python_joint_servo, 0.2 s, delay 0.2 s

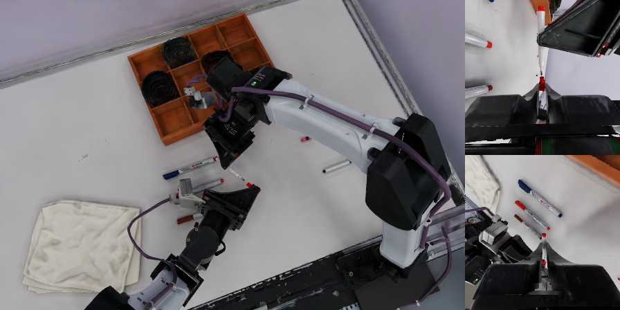R joints 27 121 96 -53 -29 4, 325 -37 84, -8 52 -85, 44 -75 -50, 8. L joints -56 110 29 66 -9 -90, 239 -70 80, 65 -71 -26, 15 -22 96, 12. Camera 152 4 755, 26 -9 -96, -34 -94 0
right.servo_j([0.475, 2.107, 1.667, -0.932, -0.512, 0.061])
right.gripper.move(0.008)
left.servo_j([-0.984, 1.923, 0.499, 1.157, -0.151, -1.566])
left.gripper.move(0.012)

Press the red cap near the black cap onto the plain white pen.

right.gripper.move(0.000)
left.servo_j([-0.976, 1.924, 0.504, 1.143, -0.142, -1.539])
left.gripper.move(0.000)
